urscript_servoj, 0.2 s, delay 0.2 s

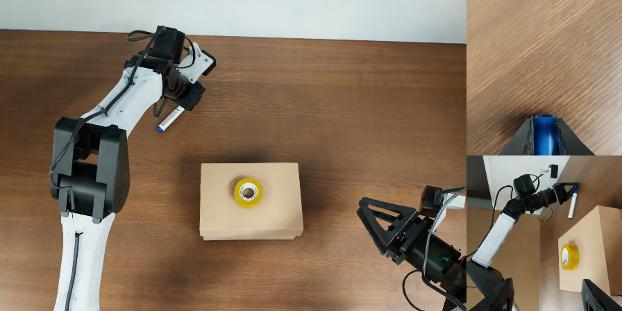R joints -38 54 31 -37 -77 20, 235 -217 212, 67 71 -20, -1 -26 -97, 48. L joints -11 145 119 -37 12 24, 572 101 15, 38 -29 -88, -60 -80 0, 15. Camera 58 6 811, 40 -1 -91, 3 -100 2
servoj([-0.6580, 0.9417, 0.5372, -0.6515, -1.3456, 0.3528]) # right
rq_move(130) # right
servoj([-0.1978, 2.5367, 2.0817, -0.6522, 0.2043, 0.4116]) # left
rq_move(215) # left

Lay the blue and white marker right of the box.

servoj([-0.3710, 0.7454, 0.3211, 0.0140, -1.1332, 1.0315]) # right
rq_move(132) # right
servoj([-0.2025, 2.4575, 2.0908, -0.7440, 0.1964, 0.3949]) # left
rq_move(255) # left
